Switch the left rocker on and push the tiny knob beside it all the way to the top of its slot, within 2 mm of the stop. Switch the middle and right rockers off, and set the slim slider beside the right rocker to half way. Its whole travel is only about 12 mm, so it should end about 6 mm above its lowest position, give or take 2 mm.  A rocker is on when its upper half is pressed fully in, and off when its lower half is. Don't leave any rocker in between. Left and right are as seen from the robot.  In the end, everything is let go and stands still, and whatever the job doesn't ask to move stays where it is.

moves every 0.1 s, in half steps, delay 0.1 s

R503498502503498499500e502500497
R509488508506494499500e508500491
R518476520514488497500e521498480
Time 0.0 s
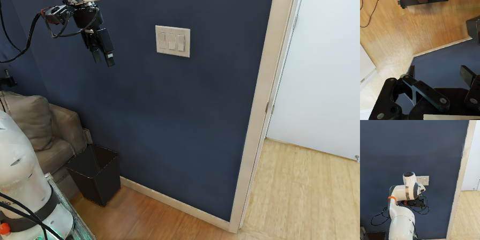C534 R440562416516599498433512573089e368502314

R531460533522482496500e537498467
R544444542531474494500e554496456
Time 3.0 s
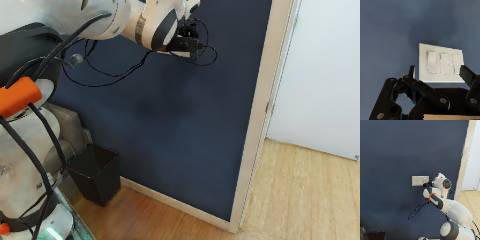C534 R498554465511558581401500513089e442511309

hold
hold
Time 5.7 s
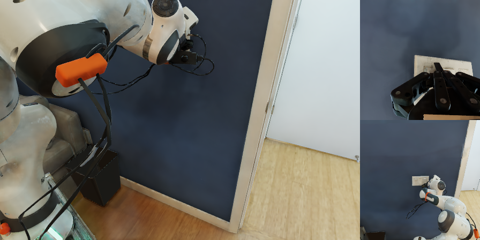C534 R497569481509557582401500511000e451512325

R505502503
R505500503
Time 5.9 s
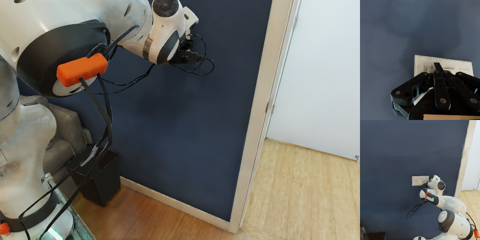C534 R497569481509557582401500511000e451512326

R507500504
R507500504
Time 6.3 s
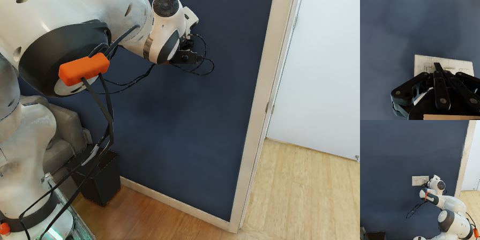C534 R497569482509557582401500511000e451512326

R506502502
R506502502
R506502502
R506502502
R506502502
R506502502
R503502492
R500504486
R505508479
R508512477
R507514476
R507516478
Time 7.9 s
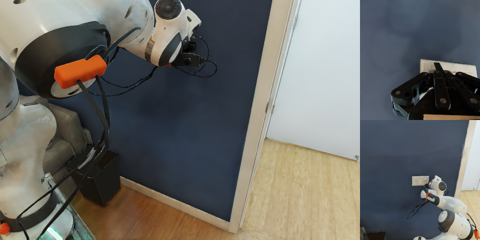C534 R500571479510558581401501512000e451513325

R504506498
R501504498
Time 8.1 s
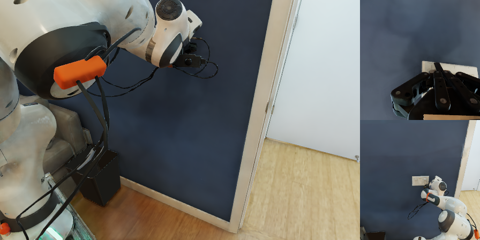C534 R501571479510558581401501512000e451513325

hold
hold
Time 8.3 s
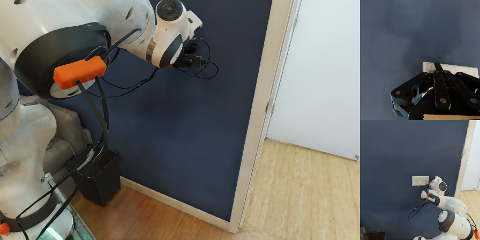C534 R501572479511558581401501512000e451513325

hold
R499500502
R499500504
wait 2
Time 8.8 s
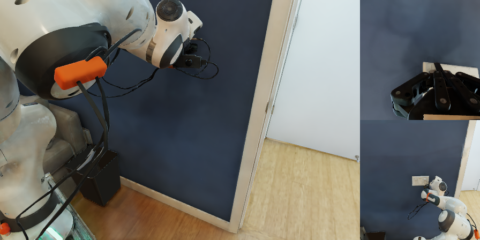C534 R501572479511558581401501512000e452513325

R501496503
R502496501
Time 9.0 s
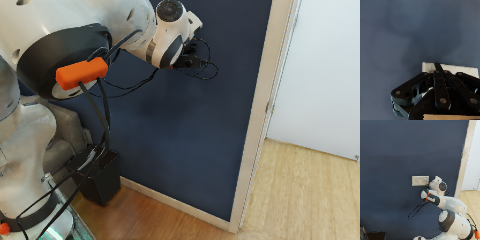C534 R501572479510558581401501512000e452513325

R502496501
R501496503
R501496503
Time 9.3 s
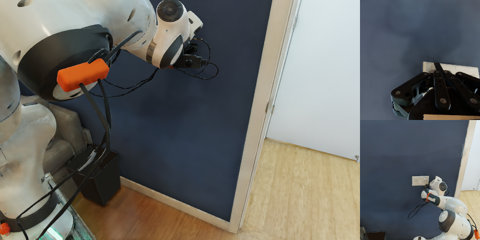C534 R501572479510558581401501512000e452513325

hold
hold
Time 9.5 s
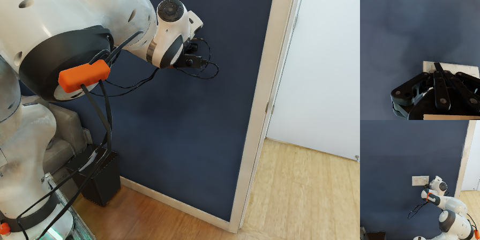C534 R502571479510557581401501512000e452513325

R499500502
hold
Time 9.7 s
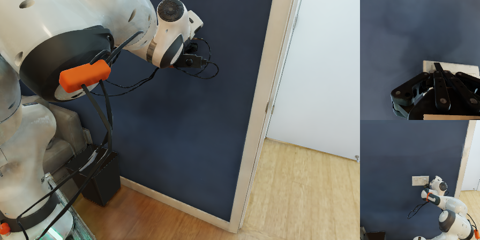C534 R502571480510557582401500512000e452513325

R500500500
R500500500
R502500501
hold
R500500500
R500500500
hold
R500500500
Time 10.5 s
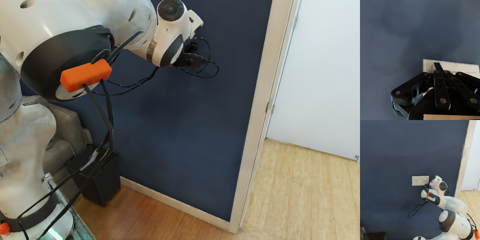C534 R502571480510557582401500512000e452513326

hold
R500498500
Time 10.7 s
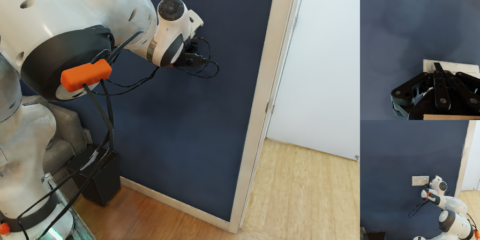C534 R502571480510557581401500512000e452513326

hold
R500496500
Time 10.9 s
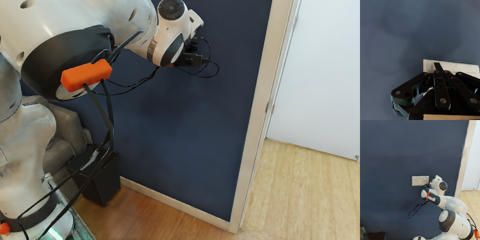C534 R502571480510558581401500512000e452513326

R500496500
R500496500
R498496499
R498496499
R498496499
R498496499
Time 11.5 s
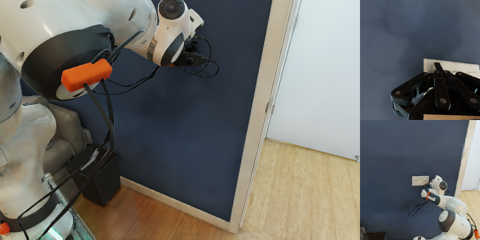C534 R502570480510558581401500512000e452513326

R499494497
R499494497
R499494497
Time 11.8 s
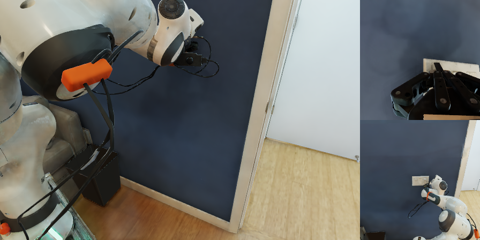C534 R502570480509558581401500512000e452513326

R499494497
R499492497
R501494498
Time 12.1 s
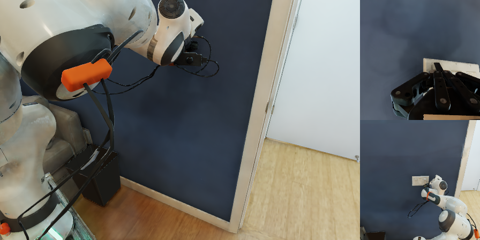C534 R502570480509558581401500511000e452513326

R501496498
R501498498
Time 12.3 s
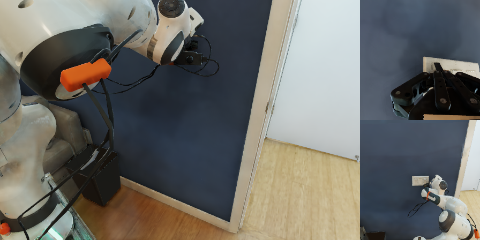C534 R502569480510557581401500512000e452513325

hold
hold
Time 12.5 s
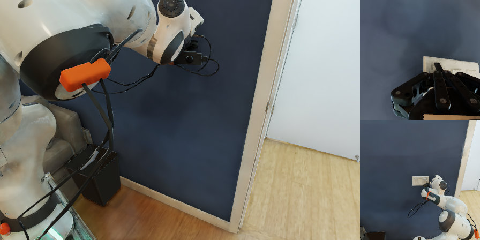C534 R502569480510557581401500511000e452513325

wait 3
R501506498
R501510498
R499514497
R499518497
R497518491
R493518486
R485514483
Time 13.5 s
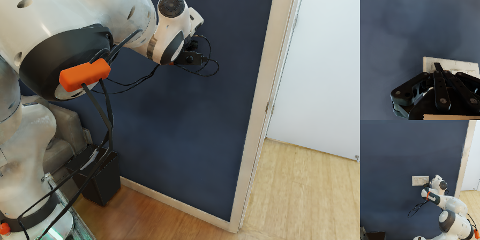C534 R502569480510558581401500512000e452513325

R478508483
R459502496
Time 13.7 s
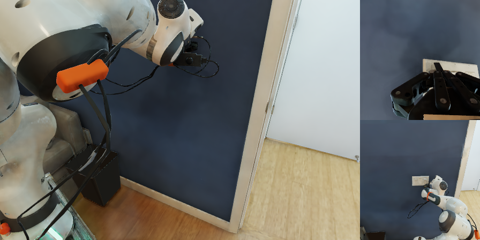C534 R501570479509558581401500512000e452513324

R445498506
R454500510
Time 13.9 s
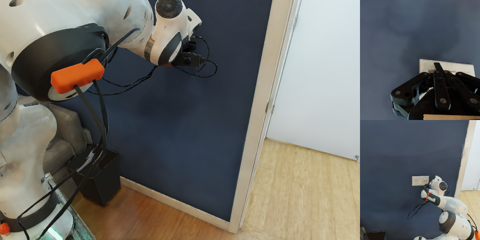C534 R499570478509558581401500511000e451512324

R458500515
R464502517
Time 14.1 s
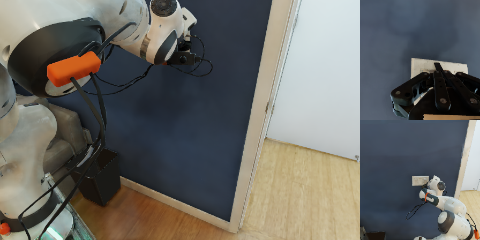C534 R495570480508559581400500510000e449511324

R468502519503504499500
R473502518504504501500
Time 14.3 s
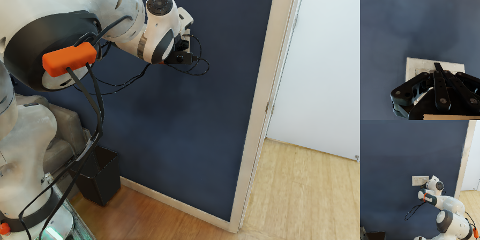C534 R492570481508559580401500510000e448510326

R478500519504504501500
R481500521506504499500
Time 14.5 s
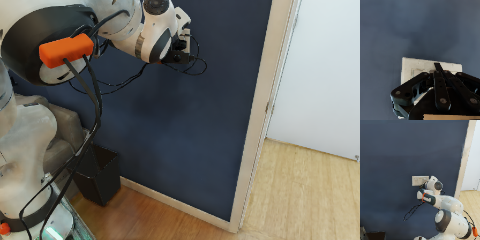C534 R490570482508559580401500510000e447509327

R484498520506504499500
R488500521506504499500
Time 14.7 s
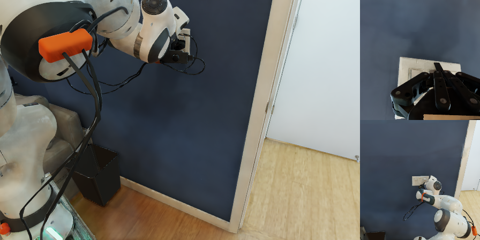C534 R489570483509559580401500511000e446508328

R493500522
R499502519
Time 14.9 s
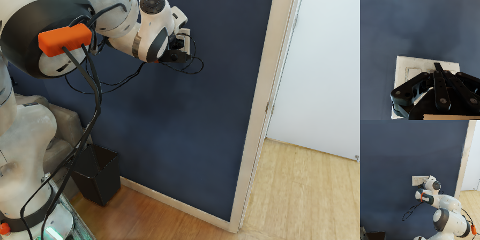C534 R488569484509559580401500511000e446508329

R503502517
R506500516
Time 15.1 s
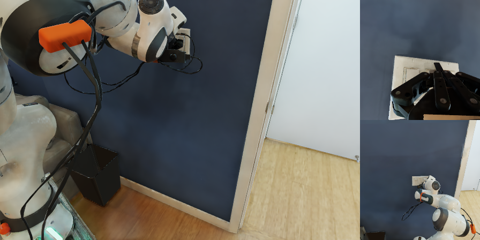C534 R487570484509559580401501511000e446507330

R507498514
R507496514
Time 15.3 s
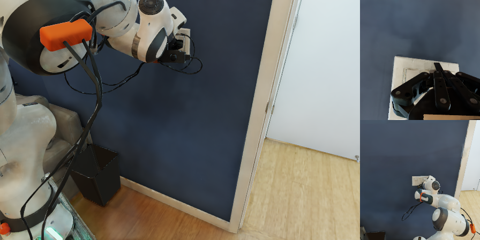C534 R488570485509559580401501511000e446507330

R507496514
R507496514
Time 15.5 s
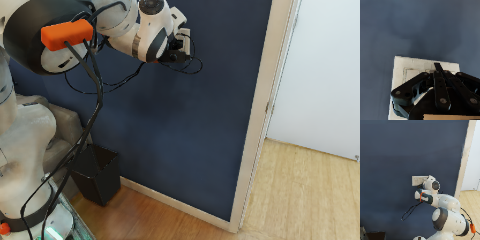C534 R488570485509559580401501511000e446507330

R507498514
R505498513
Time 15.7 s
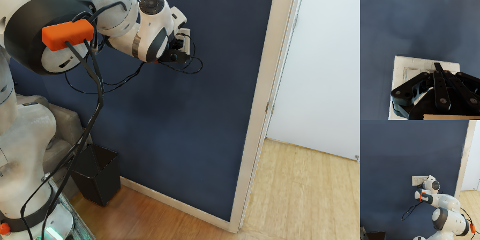C534 R488570485509559580401501511000e446507330

R505498513
R504498512
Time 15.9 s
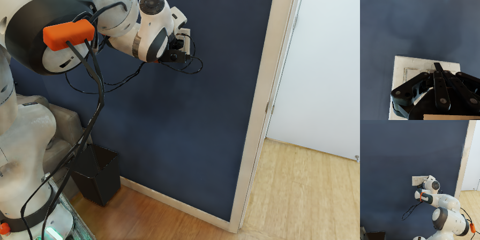C534 R488570485509559580401500511000e446507331

R505498511
R503498509
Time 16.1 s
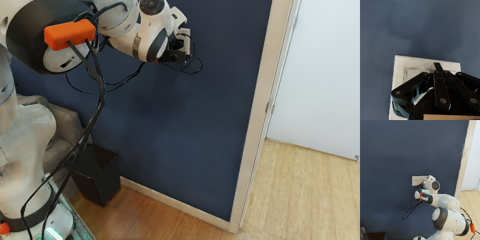C534 R488570486509558581401500511000e446507331

R503498507
R502498504
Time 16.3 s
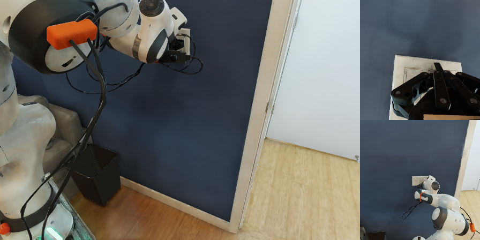C534 R488570486510558581401500512000e446507332

hold
hold
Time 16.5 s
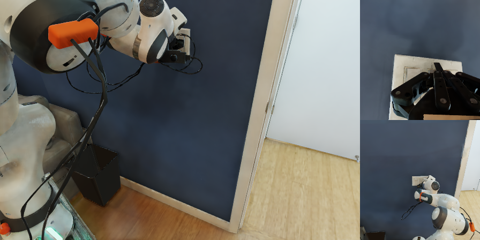C534 R488570487510557581401500512000e446507332

hold
R497498493
R493498488
R485498487
R474496485
R464496493
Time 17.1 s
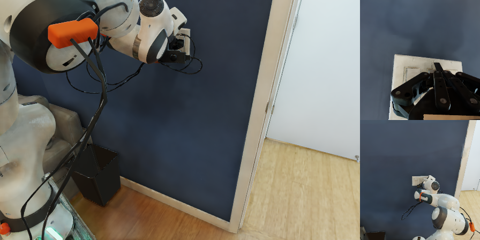C534 R488569487510557581401500512000e446507332

R458498498
R462500503
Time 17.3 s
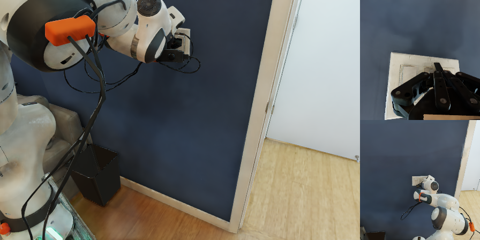C534 R486568487510557582401500512000e445507332

R467502506
R477504506
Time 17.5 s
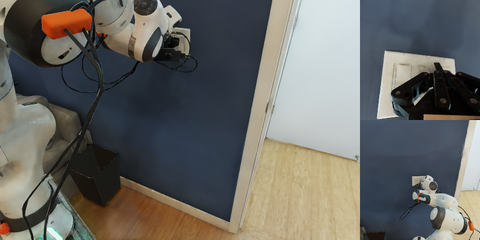C534 R484568488510557582401500512000e444506333

R483504508
R489504505
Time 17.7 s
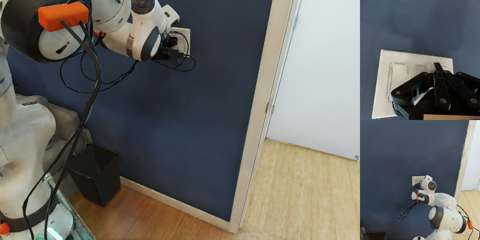C534 R482568489511557582401501512000e443505334

R495502504
R501500503
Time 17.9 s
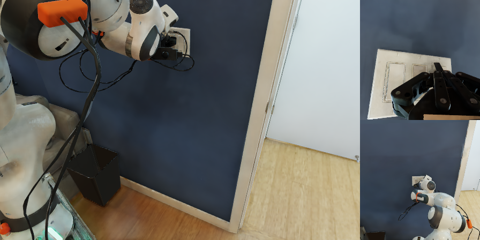C534 R481568490511557581401501512000e442505335

hold
R502496504
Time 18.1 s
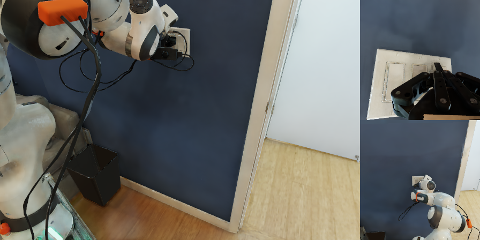C534 R481568490511557581401501512000e442504335

R502496504
R501494503
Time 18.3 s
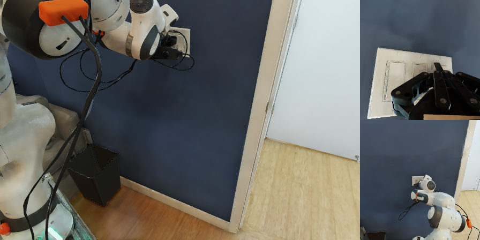C534 R482567490511557582401501513000e442504335

R501490503
R502484504
R502478504
R502472504
R502466504
